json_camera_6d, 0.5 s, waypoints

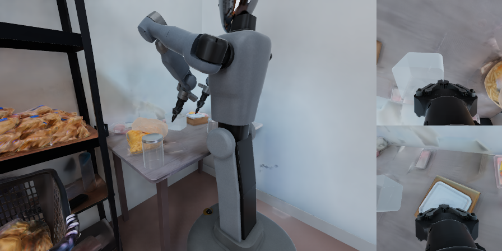R 64 -104 1390, -43 87 26, 44 -5 90, 0. L -110 -30 1140, -39 79 47, -40 32 -86, 2. Camera 397, 0 -95 -30
{"right": {"position": [0.064, -0.104, 1.390], "rotation": [-0.792, -0.496, 0.356, 0.437, -0.054, 0.898], "gripper": 0.000}, "left": {"position": [-0.110, -0.030, 1.140], "rotation": [0.828, 0.526, -0.193, -0.401, 0.315, -0.860], "gripper": 0.002}}

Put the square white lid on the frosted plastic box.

{"right": {"position": [0.065, -0.101, 1.389], "rotation": [-0.793, -0.493, 0.357, 0.437, -0.052, 0.898], "gripper": 0.000}, "left": {"position": [-0.109, -0.028, 1.143], "rotation": [0.822, 0.536, -0.192, -0.408, 0.319, -0.855], "gripper": 0.000}}
